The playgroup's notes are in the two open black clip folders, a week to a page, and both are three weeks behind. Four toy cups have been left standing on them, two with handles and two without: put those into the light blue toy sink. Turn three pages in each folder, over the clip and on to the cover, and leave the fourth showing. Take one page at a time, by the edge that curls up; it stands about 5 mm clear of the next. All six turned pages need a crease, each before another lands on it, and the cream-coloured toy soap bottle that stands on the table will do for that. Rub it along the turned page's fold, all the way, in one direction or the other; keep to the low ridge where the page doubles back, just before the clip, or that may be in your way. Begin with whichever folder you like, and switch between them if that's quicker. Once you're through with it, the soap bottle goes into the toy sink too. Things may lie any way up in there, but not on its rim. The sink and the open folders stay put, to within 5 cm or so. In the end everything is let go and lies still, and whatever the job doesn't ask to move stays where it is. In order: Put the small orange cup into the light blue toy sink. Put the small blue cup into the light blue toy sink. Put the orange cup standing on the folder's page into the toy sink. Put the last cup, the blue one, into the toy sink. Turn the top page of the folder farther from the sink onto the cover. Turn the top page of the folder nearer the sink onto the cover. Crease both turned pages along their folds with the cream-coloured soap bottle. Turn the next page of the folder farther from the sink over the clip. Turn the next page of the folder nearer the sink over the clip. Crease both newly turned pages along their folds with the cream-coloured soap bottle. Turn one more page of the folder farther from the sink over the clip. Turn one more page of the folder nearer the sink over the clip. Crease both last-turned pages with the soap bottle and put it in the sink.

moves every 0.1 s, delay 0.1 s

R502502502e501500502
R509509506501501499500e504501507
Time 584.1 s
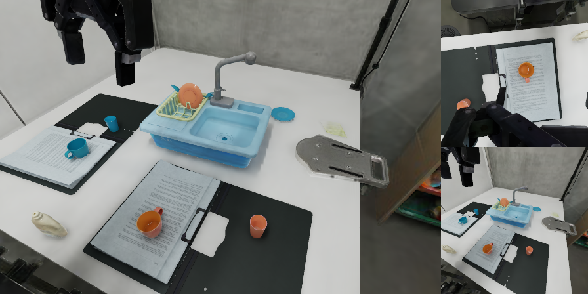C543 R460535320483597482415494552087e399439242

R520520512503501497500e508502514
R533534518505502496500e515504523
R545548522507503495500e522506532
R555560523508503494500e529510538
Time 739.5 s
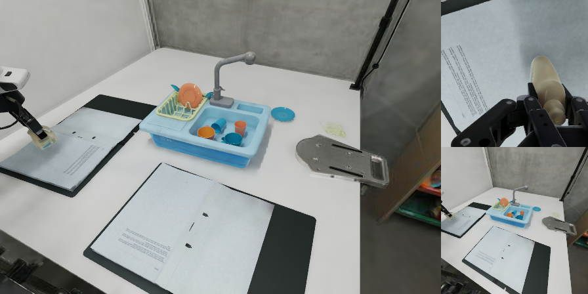C543 R357618392507599512419499559028e368474302

R522495471500508501490
R522494470500508501490
R524494469500509501490
R527495466500511501490
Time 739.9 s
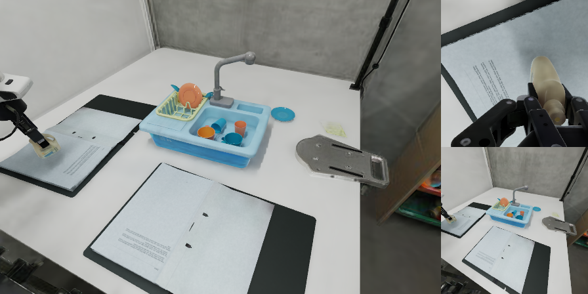C543 R364618382507599510425499566028e370469299

R522495474500508501490
R523494473500508501490
R524494472500509501490
R528494468500510502490
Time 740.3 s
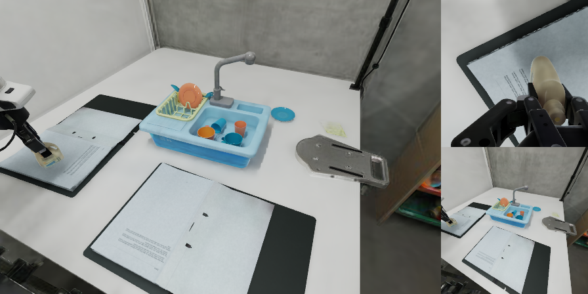C543 R371618372508599508431499572028e372465296

R522494475501508501490
R523494475501508501490
R524494473501509501490
R527495469500510502490
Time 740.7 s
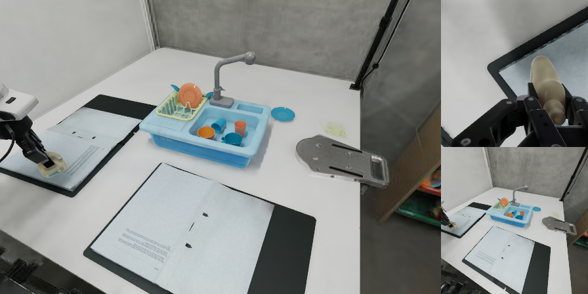C543 R379618363508599507438500578028e375462293

R522494477500508502490
R524494477500509502490
R524493476501509502490
R527494471501510502490
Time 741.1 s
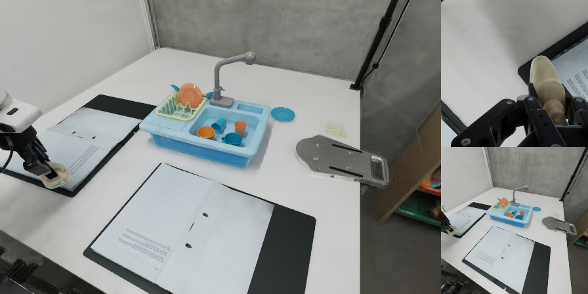C543 R386619353508600505446500584028e378459291

R521494478501508501490
R521494477501508501490
R522494477501509502490
R527494473501510502490
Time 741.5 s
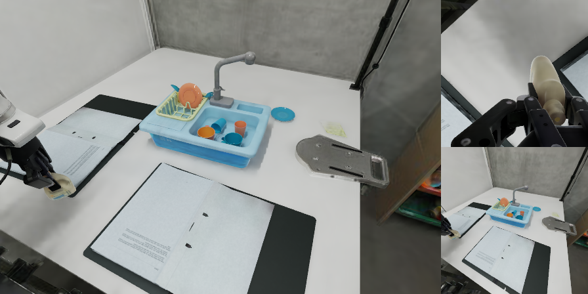C543 R393619343507600503454501589028e382456288

R522494480501508502490
R517504485501506502490
R512514490501505501490
R507521497501502501490
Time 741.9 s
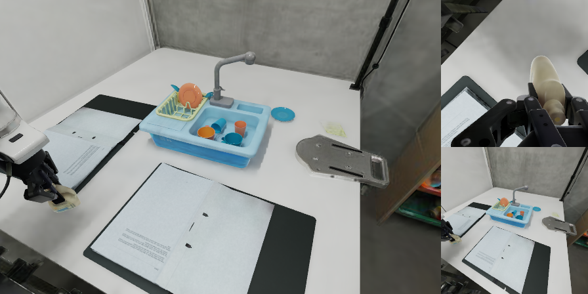C543 R401619334506600502463501593028e386455288

R505526503
R503526508
R502523510
R502520513
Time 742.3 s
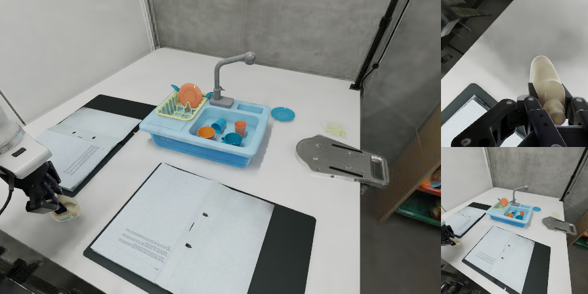C543 R402624330506600501464501593028e388458291

R502518516
R502514517
R502511517
R502509516502499500531
